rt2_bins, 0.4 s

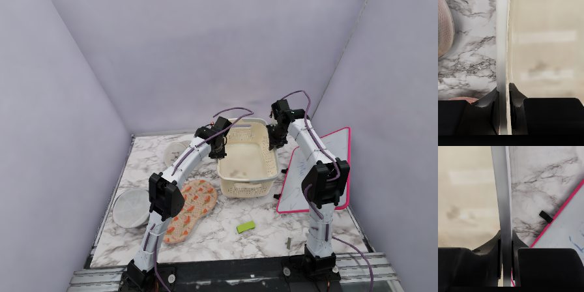R 472 -245 163, 40 4 -92, -2 -100 -6, 11. L 457 15 134, 50 -6 -86, -2 -100 6, 12. Camera -66 15 822, 65 -1 -76, -5 -100 -3

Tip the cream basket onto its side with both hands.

0 127 128 161 128 109 130 255 129 128 160 128 108 129 255
